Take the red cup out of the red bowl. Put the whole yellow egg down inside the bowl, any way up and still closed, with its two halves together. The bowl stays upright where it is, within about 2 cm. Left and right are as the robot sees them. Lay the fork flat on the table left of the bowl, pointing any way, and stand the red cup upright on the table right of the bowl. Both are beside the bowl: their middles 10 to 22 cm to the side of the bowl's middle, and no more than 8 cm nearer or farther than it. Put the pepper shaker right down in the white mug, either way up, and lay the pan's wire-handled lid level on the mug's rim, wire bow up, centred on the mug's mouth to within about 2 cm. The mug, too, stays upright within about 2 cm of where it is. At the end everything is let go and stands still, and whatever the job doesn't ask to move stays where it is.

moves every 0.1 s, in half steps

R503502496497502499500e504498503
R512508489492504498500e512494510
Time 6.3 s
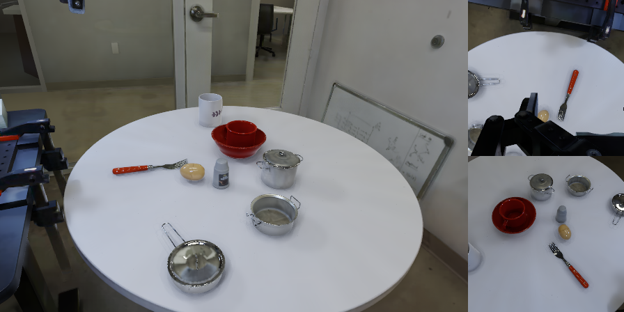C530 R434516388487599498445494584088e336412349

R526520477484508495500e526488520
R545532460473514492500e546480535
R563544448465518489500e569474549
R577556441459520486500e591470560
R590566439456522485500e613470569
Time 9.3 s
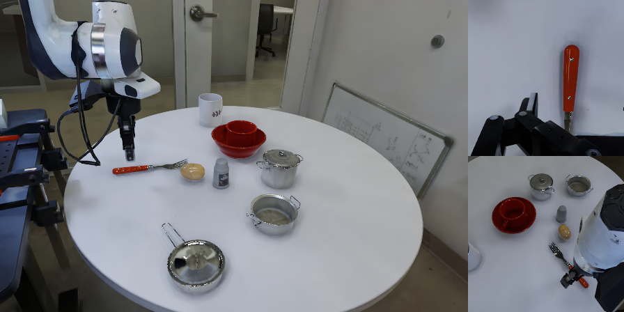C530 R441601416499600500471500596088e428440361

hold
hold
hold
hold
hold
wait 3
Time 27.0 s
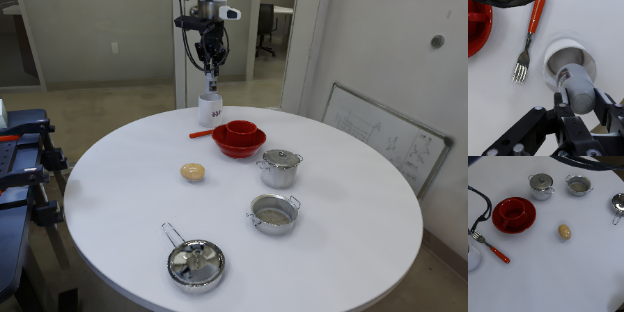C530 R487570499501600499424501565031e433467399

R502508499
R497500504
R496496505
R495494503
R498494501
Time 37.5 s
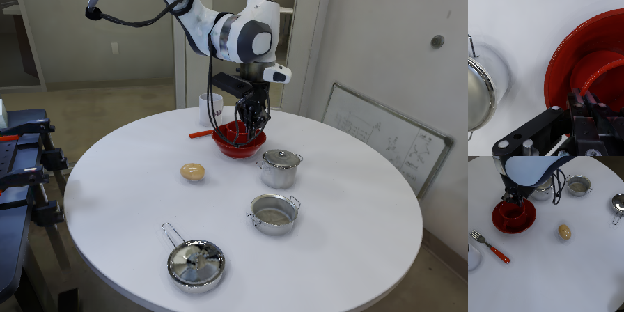C530 R518596440499600500443500582005e442474368

R493474495
R491442491
R490412490
R488382465499504498496
R483364443497506499496
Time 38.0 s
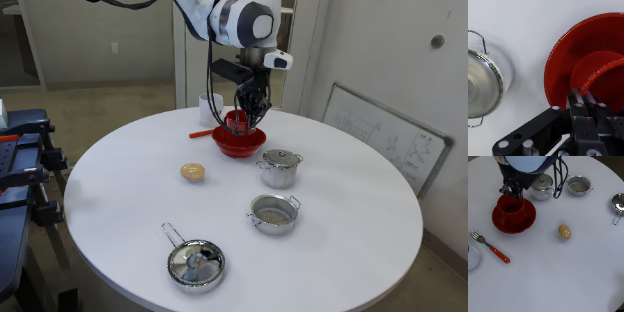C530 R518585439500600501444499583005e441467364

R479382400497516499496
R474406366496526500496
R469454342496534500496
R467492336498536501496
R472540366502530499496
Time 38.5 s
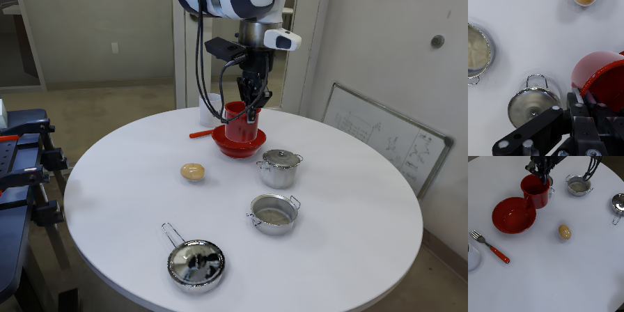C530 R514573414498600499459500591005e434452350

R480574398503524496496
R488592439503514494496
R497596472502506492496
R504584500502500492496
R514574513503498494496
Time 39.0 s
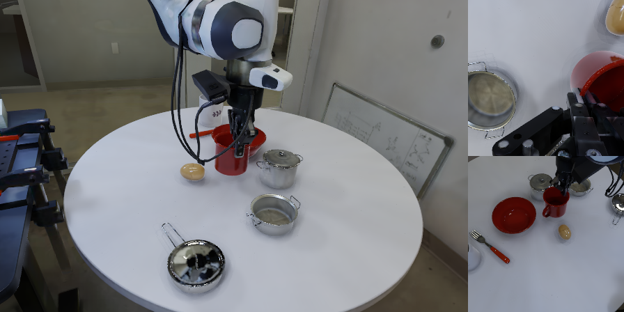C530 R508588400496600499468500595005e434453344

R519560519503498494496
R526548520502498492496
R532538517503498489496
R535530515503498489496
R535526515502498492496
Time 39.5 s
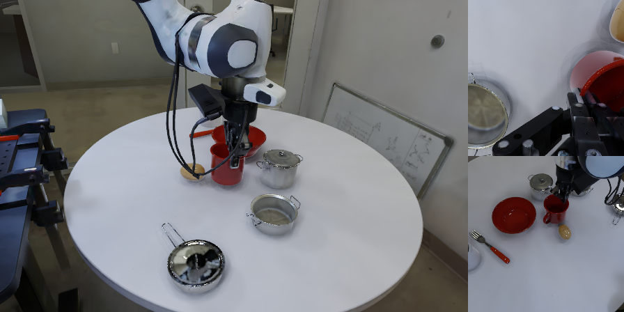C530 R506595400496600499467500595005e435457344

R533522516502498492496
R533518516502498492496
R533516516502498492496
R533514516502498492496
R533512516502498492496
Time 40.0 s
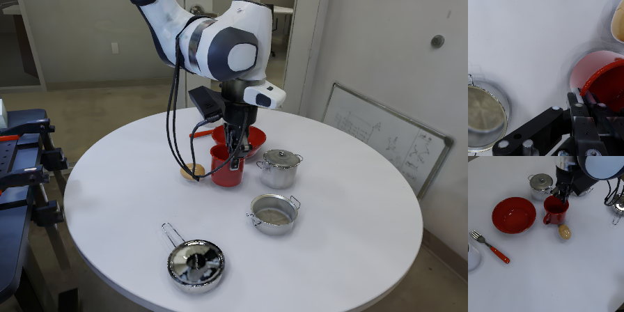C530 R506596401496600499468500595005e436458344

R533512516502498492496
R528512515502498492496
R519510510
R512508505
R503504501
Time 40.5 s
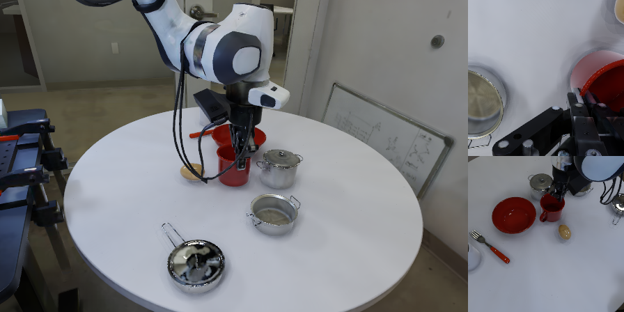C530 R511597403500600500467500594005e437460345

R499504498
R496504497
R496504497
R496502497500500500530
R496502497500500500530
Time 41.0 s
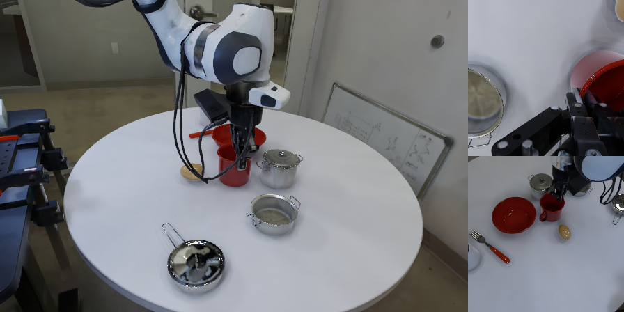C530 R511597403500600500467500594011e437460345

R496502497500500500528
R497498499501500502519
R496482500500500500510
R495470498
R488442499
